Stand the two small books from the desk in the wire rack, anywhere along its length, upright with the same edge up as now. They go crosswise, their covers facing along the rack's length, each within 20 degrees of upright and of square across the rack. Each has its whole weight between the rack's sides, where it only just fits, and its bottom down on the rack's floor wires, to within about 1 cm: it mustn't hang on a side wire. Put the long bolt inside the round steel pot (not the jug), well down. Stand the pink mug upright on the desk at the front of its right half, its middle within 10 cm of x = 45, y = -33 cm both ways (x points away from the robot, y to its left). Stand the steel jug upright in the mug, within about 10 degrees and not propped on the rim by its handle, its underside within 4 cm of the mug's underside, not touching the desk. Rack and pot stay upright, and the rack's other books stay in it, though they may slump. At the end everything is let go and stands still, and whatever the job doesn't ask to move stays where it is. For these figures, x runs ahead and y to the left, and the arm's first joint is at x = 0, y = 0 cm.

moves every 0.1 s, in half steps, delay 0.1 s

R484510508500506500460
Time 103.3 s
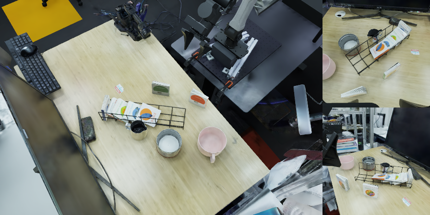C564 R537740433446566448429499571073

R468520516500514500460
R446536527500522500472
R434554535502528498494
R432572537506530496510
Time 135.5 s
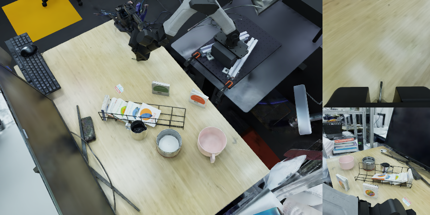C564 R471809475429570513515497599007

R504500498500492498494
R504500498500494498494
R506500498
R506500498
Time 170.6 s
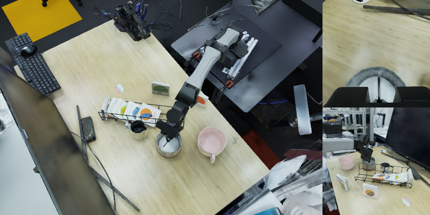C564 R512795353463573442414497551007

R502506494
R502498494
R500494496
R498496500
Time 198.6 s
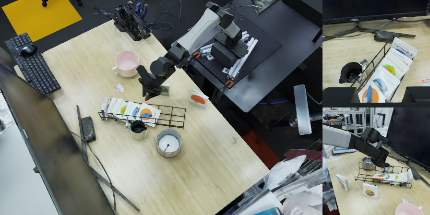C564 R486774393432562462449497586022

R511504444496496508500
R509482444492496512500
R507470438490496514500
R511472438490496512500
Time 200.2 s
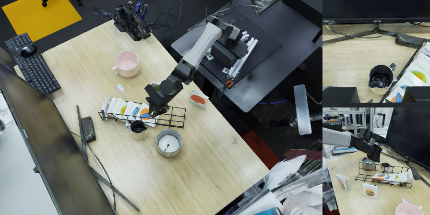C564 R493776376432558456443495582022

R498488488496500504500
R500490492
R500494492
R500494492
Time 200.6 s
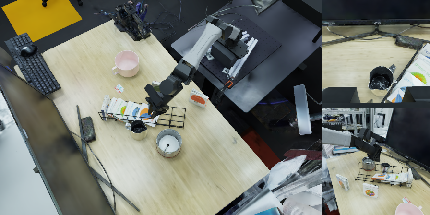C564 R492775375431557456444495582022

R500494494
R498494496
R498496498
hold
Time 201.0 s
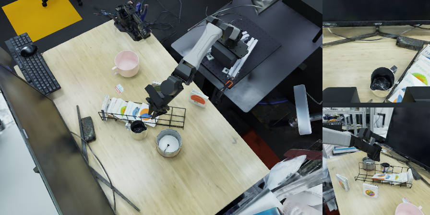C564 R492775374431556455443496582022

hold
hold
hold
R490512486
R480524472498500502500
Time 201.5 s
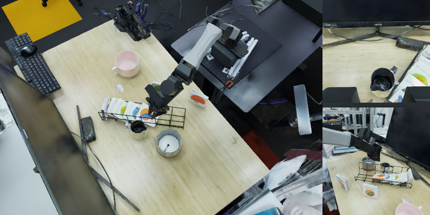C564 R492775374430556455444496582022

R472536460
R474550458
R476550460
R482544466
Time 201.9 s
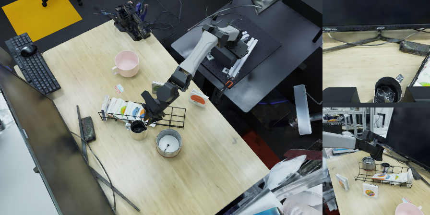C564 R487779367429553453444497583022

R490536480506498496500
R494534492508498496500
R498536500508498494500
R500534504510498494500
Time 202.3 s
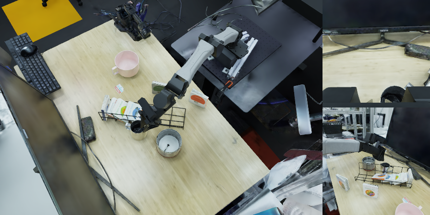C564 R483782361428550452444498583022

R500536506510498494500
R500536508510498494500
R500536510510498494500
R500536510510498494500
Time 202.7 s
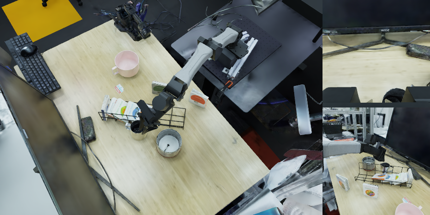C564 R482784360428550452444498583022

R498538512510498494500
R496536512510498494500
R498532514510498494500
R502528514510498494500
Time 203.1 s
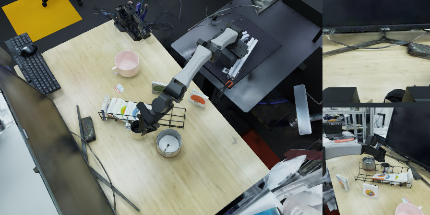C564 R481787359428550452444498583022

R504524516510498492500
R504522514510498494500
R502522516510498494500
R504524516510498494500
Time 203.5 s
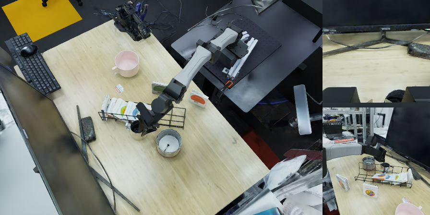C564 R481787359428550452444498583022

R504524514510498494500
R504518508506498496500
R502510506
hold
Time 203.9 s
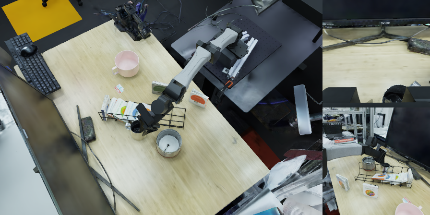C564 R482790360429554454444497582022

hold
hold
R500500500500498500479
R500498500500500500479
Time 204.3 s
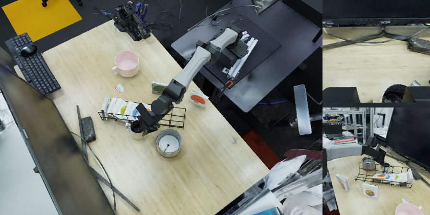C564 R482790360430554454443496582015

R500498500500500500492
hold
hold
hold
